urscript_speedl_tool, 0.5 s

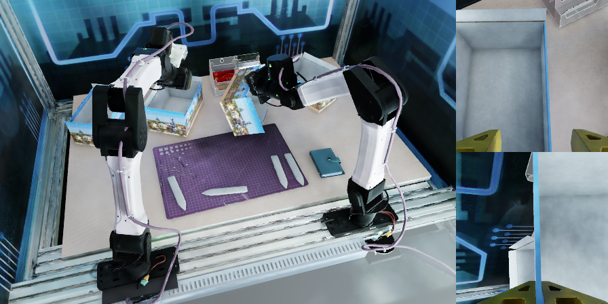R 59 681 955, -54 34 77, 36 92 -16, 2. L -160 657 918, 16 74 66, 97 0 -25, 42. Camera 856, 0 73 68, 100 1 0

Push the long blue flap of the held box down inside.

speedl(in_tool([0.002, 0.000, 0.001, 0.01, 0.03, 0.01]), a=5) # right
rq_move(255) # right
speedl(in_tool([0.000, 0.000, 0.000, 0.00, 0.00, 0.00]), a=5) # left
rq_move(139) # left
